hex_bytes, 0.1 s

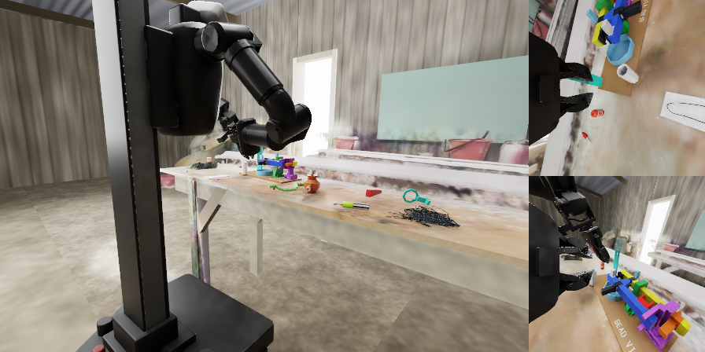R -69 108 1322, -1 38 92, 19 91 -37, 30. L -80 169 1514, 44 86 25, -74 19 65, 27. Camera 258, 0 18 98, 100 0 0

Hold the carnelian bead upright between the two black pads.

800800800800800800AD57F49068307547D083BB3A
